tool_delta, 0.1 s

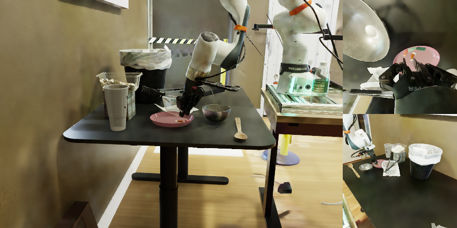R 56 344 1266, -25 93 27, -72 1 -70, 31. Camera 388, 0 27 96, 100 0 0

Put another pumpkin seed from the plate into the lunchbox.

R496517507497498501499
